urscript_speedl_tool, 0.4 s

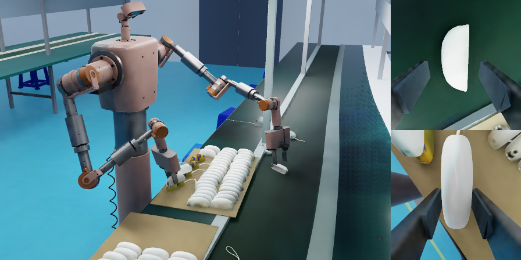R -100 833 1646, 22 96 19, 65 0 -76, 33. L 417 847 1881, 12 98 -16, -81 0 -58, 58. Camera 883, 0 34 94, 100 0 0

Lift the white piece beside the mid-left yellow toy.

speedl(in_tool([-0.004, 0.001, 0.002, 0.00, -0.01, 0.00]), a=5) # right
rq_move(111) # right
speedl(in_tool([-0.007, -0.002, 0.048, 0.00, 0.00, 0.01]), a=5) # left
rq_move(66) # left
